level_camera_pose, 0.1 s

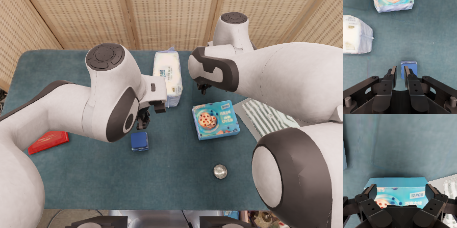R 180 757 393, 3 99 -15, 99 -1 17, 85. L -74 642 242, 12 99 3, 10 2 -100, 15. Camera 860, 1 93 36, 100 -1 0
R545689348503599485599499517085 L482660310512599503510502400015

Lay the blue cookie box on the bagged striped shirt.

R547688347497598482600503496085 L488664312514599502513500401003
